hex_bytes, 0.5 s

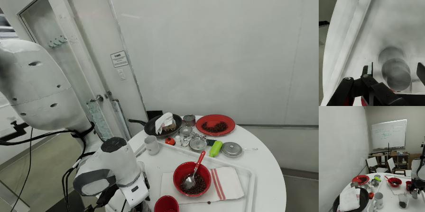R -194 555 301, 0 100 0, 23 0 97, 65. Camera 597, -10 39 91, 97 24 0

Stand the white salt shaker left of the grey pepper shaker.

8038047FF80080080039C
